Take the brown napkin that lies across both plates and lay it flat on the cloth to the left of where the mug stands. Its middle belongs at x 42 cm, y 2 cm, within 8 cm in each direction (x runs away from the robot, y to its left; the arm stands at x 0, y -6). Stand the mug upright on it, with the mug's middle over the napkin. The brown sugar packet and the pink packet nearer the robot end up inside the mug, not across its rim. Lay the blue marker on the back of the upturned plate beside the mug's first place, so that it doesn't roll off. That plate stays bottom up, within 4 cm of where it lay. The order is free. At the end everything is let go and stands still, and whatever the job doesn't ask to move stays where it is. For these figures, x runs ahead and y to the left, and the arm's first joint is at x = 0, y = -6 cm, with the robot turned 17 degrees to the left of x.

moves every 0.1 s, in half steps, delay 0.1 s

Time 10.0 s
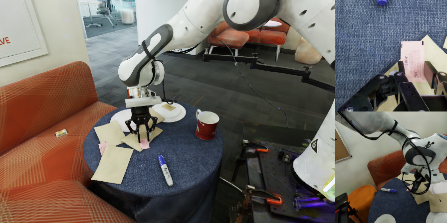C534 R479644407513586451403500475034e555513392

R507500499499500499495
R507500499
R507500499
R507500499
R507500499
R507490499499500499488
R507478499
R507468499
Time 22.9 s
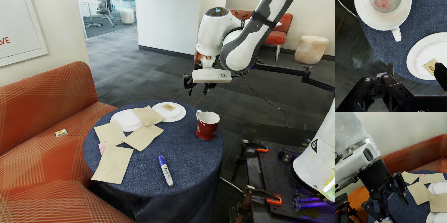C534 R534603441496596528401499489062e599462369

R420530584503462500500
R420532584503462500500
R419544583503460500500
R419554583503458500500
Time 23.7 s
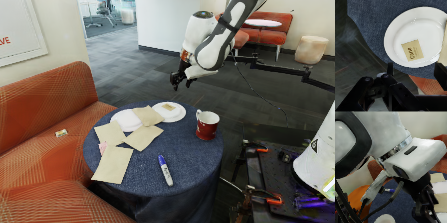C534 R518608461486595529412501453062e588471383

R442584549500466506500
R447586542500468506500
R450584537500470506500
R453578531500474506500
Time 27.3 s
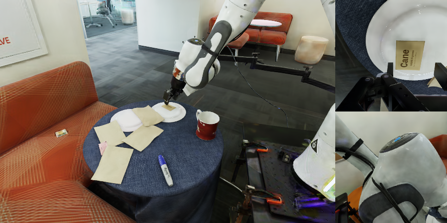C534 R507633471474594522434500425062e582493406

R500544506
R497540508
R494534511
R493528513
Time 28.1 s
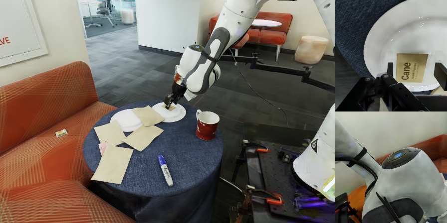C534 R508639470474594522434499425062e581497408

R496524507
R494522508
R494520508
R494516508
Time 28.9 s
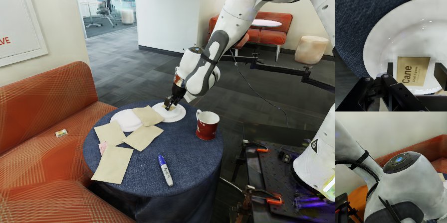C534 R508641471474594522435500424062e580498408

R497506503
hold
hold
R501504499
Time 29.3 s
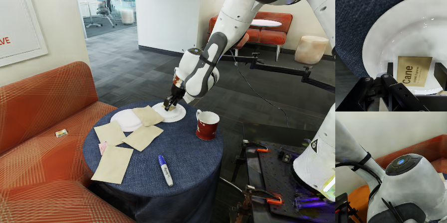C534 R507642471474594523435500424062e579500409

R503508497
R503508497
R501508499
R503508497
R503506497
R503506497
R503506497
R503506497
R503506497
R503506497
R503506497
R503506497
R503506497
R503506497
R503502497
R503496497
R503496497500502500477
R503496497500502500477
R503498497499502499481
R506498492497502497490
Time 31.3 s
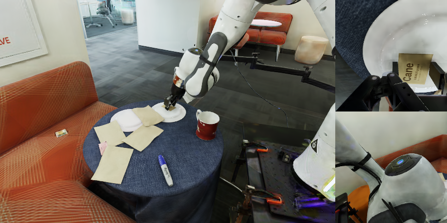C534 R507641472473593524435500424047e579500409

R507498490497502497495
R507498490497502497495
R507498490497502497495
R507498490
R507498490
R507498490
R507498490
R509472489496500493488
R512444486493500490490
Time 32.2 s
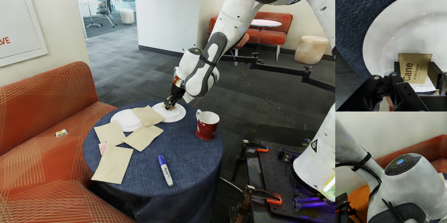C534 R507641472473593524435500424045e579499408

R517400481485496478490
R519360476477494470490
R535338461473492465490
R551332449474488464490
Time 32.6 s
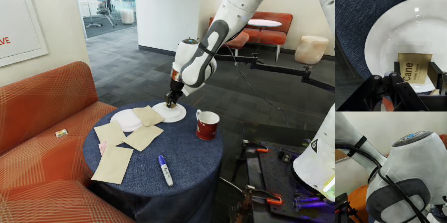C534 R509633468485598515434502425045e582492405

R561366437474486464490
R565402430473484465490
R550440445479486475490
R548458446479486478490
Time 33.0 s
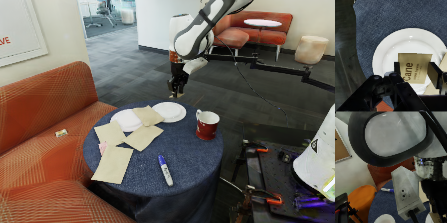C534 R517616459505600501438504422045e588480397

R551466443479488478490
R548466446481488480490
R548462443481488480490
R551460438479488478490
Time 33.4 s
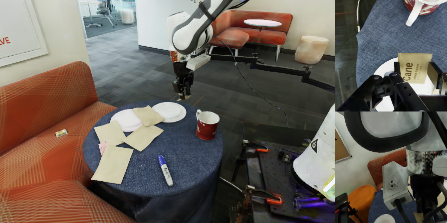C534 R526614450519598491441504420045e588478394

R553460433479488478490
R556462431478488477490
R557464429477488475490
R548468440479488481490
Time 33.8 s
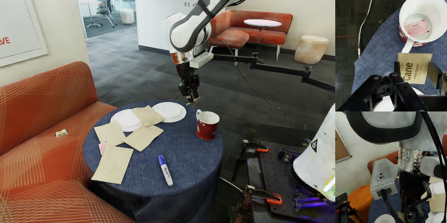C534 R535611439534592481444504417045e588477393

R544472445481490483490
R540474449483490485490
R537476454485492487490
R526478464486492491490
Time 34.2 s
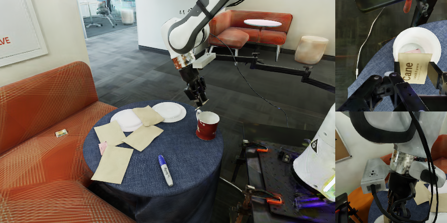C534 R542610430547585474447504415045e587477392

R521482472490492496490
R516484479492494500490
R513486482493494501490
R510486485493494501490
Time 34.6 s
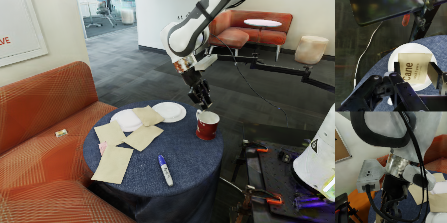C534 R547610425552581471448503414045e586477391

R509484486494494503490
R507484487494496503490
R507482487494496503490
R506482489496496504490
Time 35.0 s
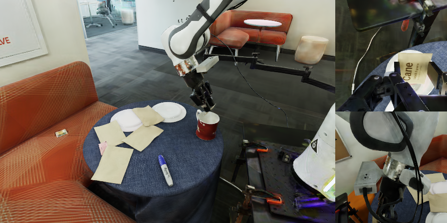C534 R549611422554579470449502414045e586477391

R500480494497496506490
R497480497497496506490
R494478500498496507490
R493478501498496507490
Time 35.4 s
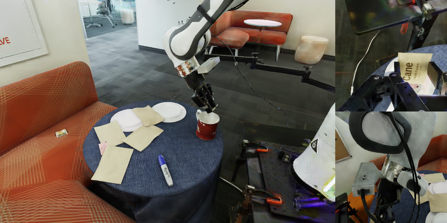C534 R550612421555578469449502414045e586477391

R494478503498496507490
R493480504498496507490
R494482503498496504490
R496488501
R500494500
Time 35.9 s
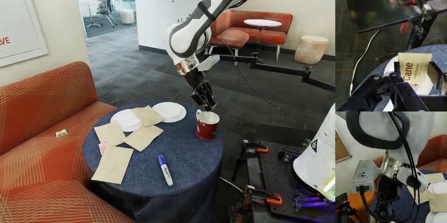C534 R549609421554579470450501413045e587475390

hold
R503504500
R501504501
hold
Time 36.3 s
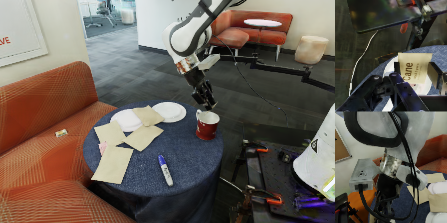C534 R549609421553579470451500413045e588475389

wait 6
R500524503
R500544503
R500560503
R497568508
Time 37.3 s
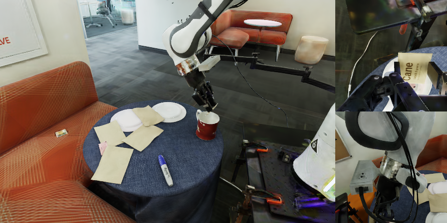C534 R550610420554578469451499413045e587476390

R495560513
R495554518506500503490
R492544521508500503490
R492540524510500502490
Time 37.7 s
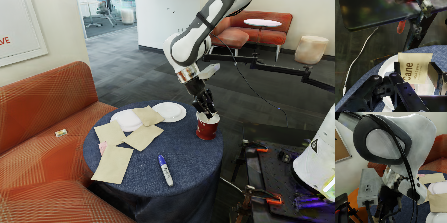C534 R551618419554577466450497413045e585479394

R494530522510498502490
R494528522508498500490
R494530522508498500490
R495530524511498500490
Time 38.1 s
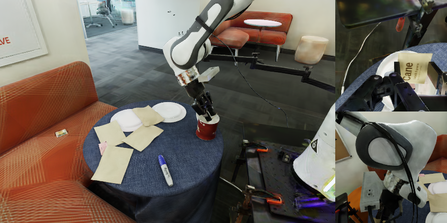C534 R550621418553578466450496414045e584481395

R495532524511498500490
R495532524511498500490
R495526524510498499514
R495522524510498499505
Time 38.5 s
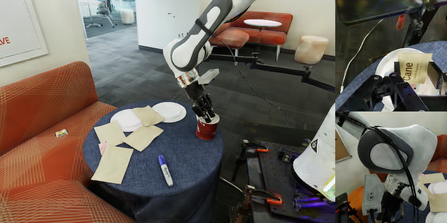C534 R550623419553578466450496414045e584482396

R494518522511498500505
R492516521511498500500
R494516520511498500500
R494514520510498499500
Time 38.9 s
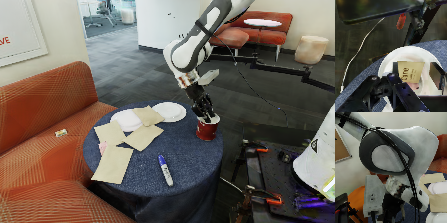C534 R550624419553578466450496414050e583482396

R495512515510498499500
R497508511507500499500
R498506507
hold
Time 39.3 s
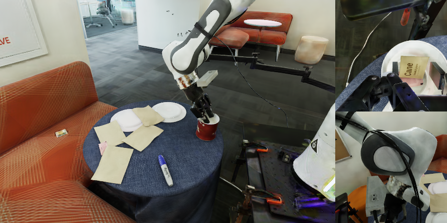C534 R550625421553579470451500413050e583483396

hold
hold
hold
hold
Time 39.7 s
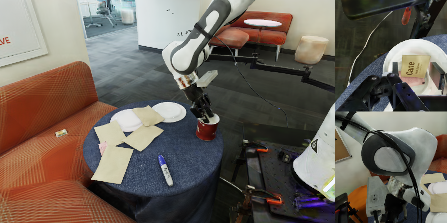C534 R550626422553579470450501413050e582483396

hold
R500470497
R500440497
R479410473504506504500
R462382445507514507500
R448394417510520510500
R449416400511522512500
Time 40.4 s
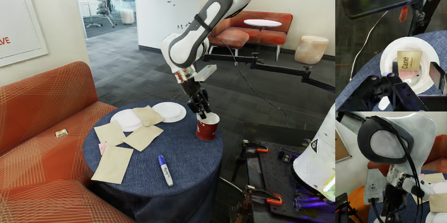C534 R544618421549582472447502415050e584479392

R462444401511522509500
R464468404514524512506
R460482408514526515506
R457486408517530517500
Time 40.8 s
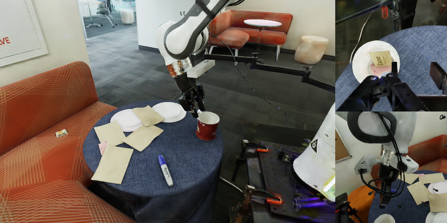C534 R535610409543586473439506421054e586473383

R473486431511522514500
R472486430511522512500
R468486428512522513500
R457488417514524515500
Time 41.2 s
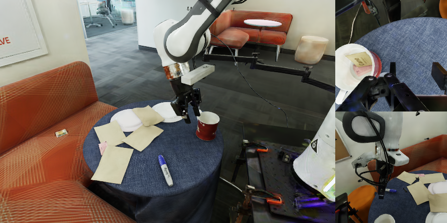C534 R527610400534591476431507428056e587470378

R469488427510520513500
R468492426511520512500
R467498427512524513500
R458504421514526515500
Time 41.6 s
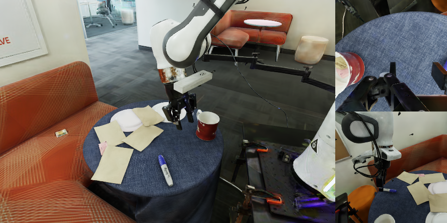C534 R519611391527594480424507435056e587468374

R472502433511522512500
R473512434512522513500
R471522437514526515500
R468532434515528516500
